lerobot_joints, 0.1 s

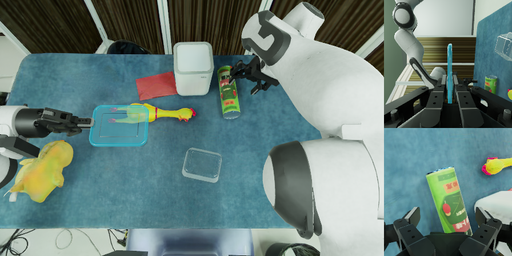R joints 16 38 -18 -92 36 116 125, 658 -167 116, -12 36 -93, 18 93 33, 85. L joints -64 -81 96 -136 -6 111 146, 415 271 299, 4 -100 0, -1 0 -100, 9. Camera 193 3 840, 38 1 -93, 4 -100 1
{"right_j1.pos": 15.6, "right_j2.pos": 38.2, "right_j3.pos": -18.5, "right_j4.pos": -91.9, "right_j5.pos": 36.5, "right_j6.pos": 115.6, "right_j7.pos": 124.8, "right_grip.pos": 100, "left_j1.pos": -63.6, "left_j2.pos": -81.2, "left_j3.pos": 95.6, "left_j4.pos": -136.3, "left_j5.pos": -6.0, "left_j6.pos": 111.2, "left_j7.pos": 145.7, "left_grip.pos": 10}

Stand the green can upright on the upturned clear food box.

{"right_j1.pos": 15.9, "right_j2.pos": 39.0, "right_j3.pos": -18.5, "right_j4.pos": -90.4, "right_j5.pos": 35.3, "right_j6.pos": 116.9, "right_j7.pos": 122.8, "right_grip.pos": 100, "left_j1.pos": -63.6, "left_j2.pos": -81.2, "left_j3.pos": 95.6, "left_j4.pos": -136.3, "left_j5.pos": -6.0, "left_j6.pos": 111.2, "left_j7.pos": 145.7, "left_grip.pos": 1}
